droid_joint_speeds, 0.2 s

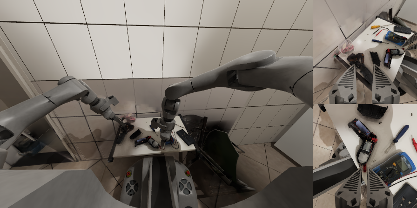R joints 14 -21 -118 -96 104 -60 -7, 181 -29 32, 3 7 -100, 93 -38 0, 21. L joints 48 64 29 -108 -23 69 -56, 304 272 134, 31 -35 -88, -74 -67 0, 65. Base. Camera -241 28 607, 86 -2 -50, -2 -100 1

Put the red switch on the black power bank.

[-0.04, 0.02, -0.01, 0.02, -0.02, 0.03, 0.00, 0.84, 0.00, 0.00, 0.00, 0.00, 0.00, 0.00, 0.00, 0.46, 0.000, 0.000, 0.00]
